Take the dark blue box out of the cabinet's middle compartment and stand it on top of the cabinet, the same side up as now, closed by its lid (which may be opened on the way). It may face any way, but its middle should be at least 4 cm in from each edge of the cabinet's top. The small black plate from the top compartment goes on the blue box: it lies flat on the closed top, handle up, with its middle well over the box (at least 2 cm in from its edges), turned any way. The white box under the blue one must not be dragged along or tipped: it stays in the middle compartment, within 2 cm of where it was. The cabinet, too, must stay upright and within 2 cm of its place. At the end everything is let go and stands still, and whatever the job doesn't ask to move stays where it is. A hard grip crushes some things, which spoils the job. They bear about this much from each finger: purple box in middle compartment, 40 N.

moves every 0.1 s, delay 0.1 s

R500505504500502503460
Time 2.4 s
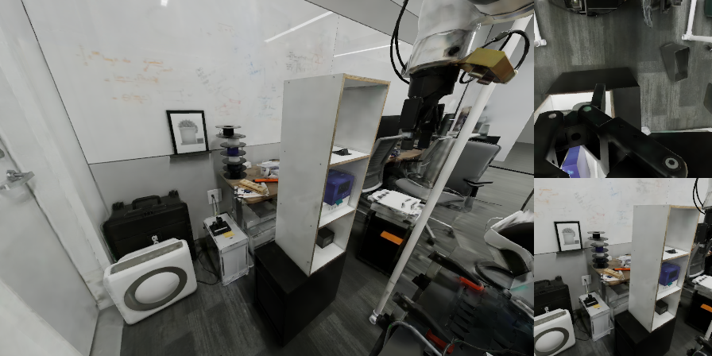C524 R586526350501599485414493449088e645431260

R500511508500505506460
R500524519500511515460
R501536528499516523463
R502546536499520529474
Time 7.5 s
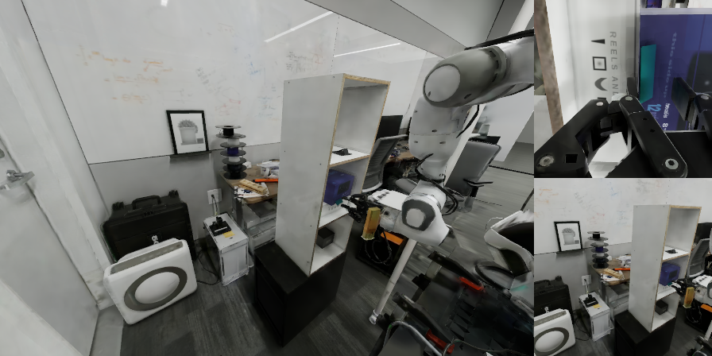C524 R589607432437507577497400507038e615485358

R497502506503499499500
R497502502502498498500
R497501500502498498500
R497501498502498498500
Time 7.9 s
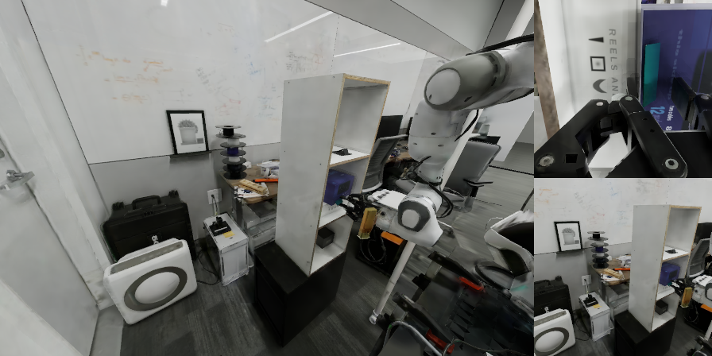C524 R589607434438505578499400506038e617487359

R497501497501498498500
R497501497501498498500
R498499498501498498474
R498498498501498499474
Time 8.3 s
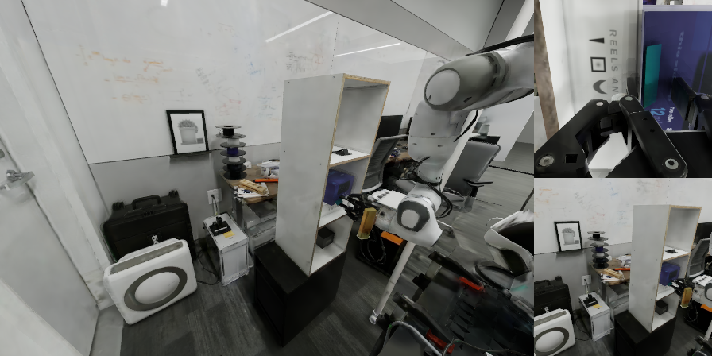C524 R589608434438505578497400505035e617487359

R498496498500498499477e512494500
R498494498500498499488e514493500
R499493499
R500492501
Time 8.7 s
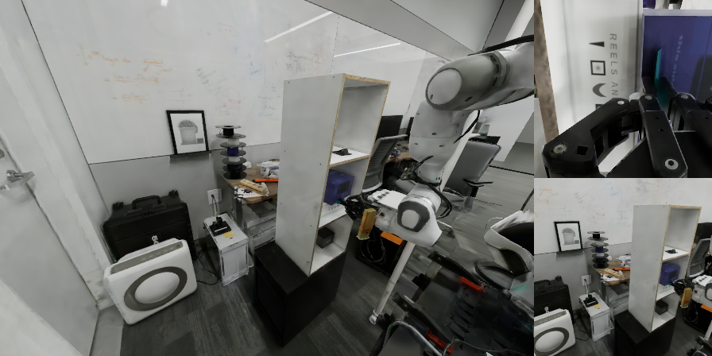C524 R589607434437504578498400503012e619487360

R498492502
R494492504
R493493504
R493494505e508490498
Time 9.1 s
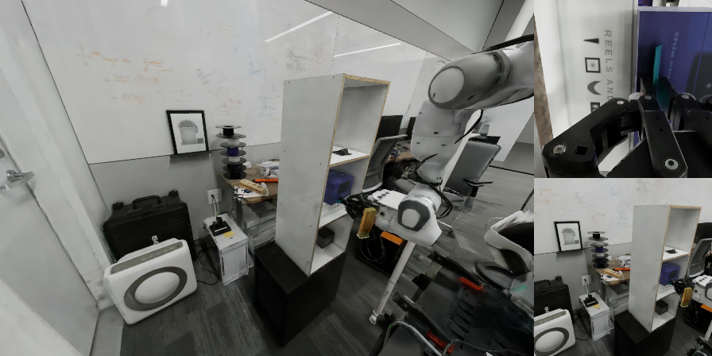C524 R588606435437503578498400503012e620486360

R495496503e509490498
R497496502
R499496501498499499488
R499496500498499499488
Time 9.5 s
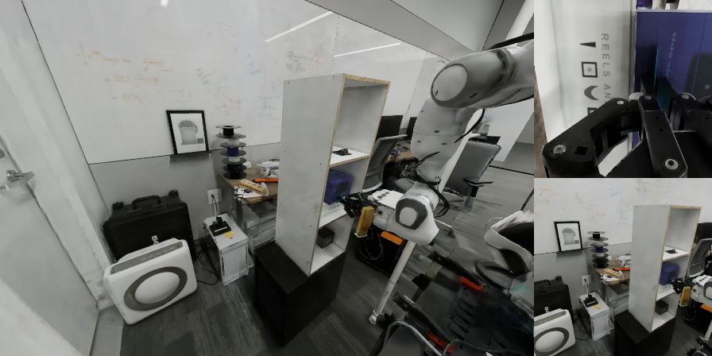C524 R587606436437503578498400503010e622486360

R498497500498499498490
R498497500
R498497499
R499497498
